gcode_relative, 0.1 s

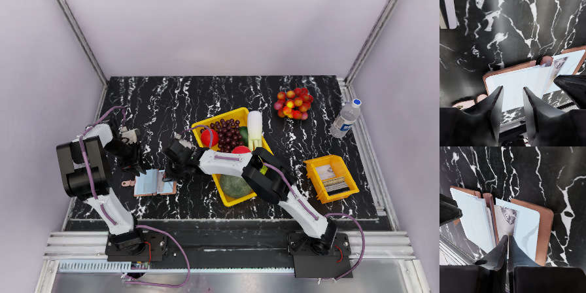R 242 233 19, 25 58 -78, 1 -80 -59, 0. L 264 329 30, 5 -34 -94, 7 -94 35, 24. Camera -172 14 963, 50 1 -86, 0 -100 -1

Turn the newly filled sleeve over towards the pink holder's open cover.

T1 G91 G1 X-0.4 Y0.0 Z0.0
T2 G91 G1 X0.1 Y-2.3 Z-0.1 A0.0 B0.0 C0.0 S24.8
